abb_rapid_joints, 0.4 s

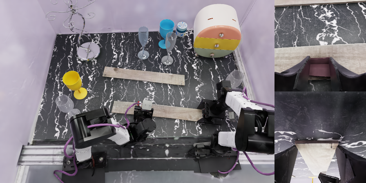R joints -11 73 30 -47 -11 91, 173 -273 12, 3 17 -99, -98 21 0, 69. L joints -75 105 30 46 -58 -22, 225 9 34, 94 -21 -26, -23 -97 -5, 36. Camera -174 47 962, 47 -1 -88, -8 -100 -3
T_ROB_R: MoveAbsJ [-11.3,73.0,29.5,-46.6,-10.6,90.8], vmax, fine, tool0;
T_ROB_R: g_MoveTo 68.6;
T_ROB_L: MoveAbsJ [-74.7,105.2,29.8,46.4,-58.1,-21.6], vmax, fine, tool0;
T_ROB_L: g_MoveTo 35.6;

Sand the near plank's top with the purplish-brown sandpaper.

T_ROB_R: MoveAbsJ [-11.0,73.9,27.6,-43.9,-9.0,92.0], vmax, fine, tool0;
T_ROB_R: g_MoveTo 50.0;
T_ROB_L: MoveAbsJ [-70.3,101.1,25.6,38.1,-64.0,-25.0], vmax, fine, tool0;
T_ROB_L: g_MoveTo 0.0;
